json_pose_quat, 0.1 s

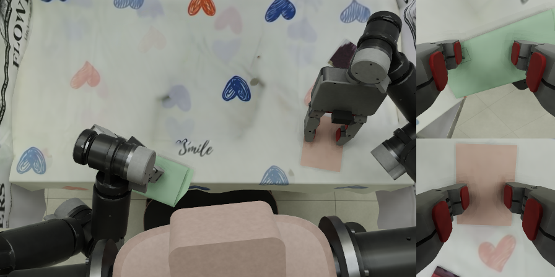R 283 -309 16, -29 6 -96, 25 97 -1, 64. L 269 164 22, 9 -9 -99, -75 -67 -1, 90. Camera 81 16 1173, 19 -2 -98, -11 -99 0
{"right": {"position": [0.283, -0.309, 0.016], "rotation": [0.148, -0.125, -0.981, -0.014], "gripper": 0.064}, "left": {"position": [0.269, 0.164, 0.022], "rotation": [0.022, 0.911, -0.408, 0.057], "gripper": 0.090}}

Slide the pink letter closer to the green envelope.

{"right": {"position": [0.270, -0.303, 0.016], "rotation": [0.152, -0.091, -0.984, -0.013]}, "left": {"position": [0.269, 0.164, 0.021], "gripper": 0.089}}
